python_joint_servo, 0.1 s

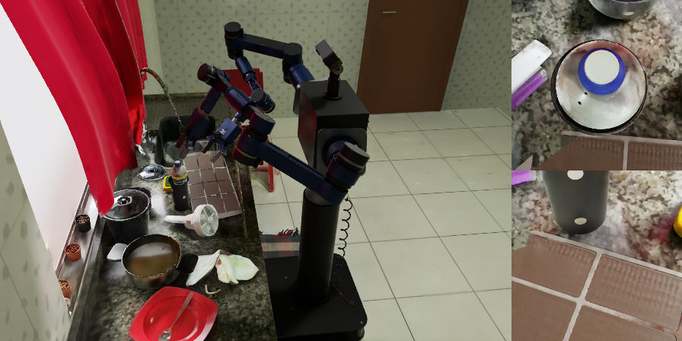R joints -6 45 -135 -152 -72 -83, 429 -114 358, 69 32 -65, 42 -91 0, 75. L joints -29 101 -38 95 -87 100, 534 -33 438, 55 12 -82, 21 -98 -1, 74. Torso joints 178. Base. Camera 407 1463 1360, -9 -82 -56, -99 11 0
right.servo_j([-0.105, 0.781, -2.362, -2.655, -1.253, -1.448])
right.gripper.move(0.075)
left.servo_j([-0.508, 1.755, -0.660, 1.651, -1.516, 1.748])
left.gripper.move(0.074)
torso.move(0.178)
base.move(0.000, 0.000, 0.000)

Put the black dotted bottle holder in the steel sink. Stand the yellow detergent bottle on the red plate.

right.servo_j([-0.179, 0.885, -2.227, -2.724, -1.225, -1.462])
left.servo_j([-0.502, 1.757, -0.662, 1.656, -1.513, 1.742])
left.gripper.move(0.075)
base.move(0.000, 0.000, 0.001)
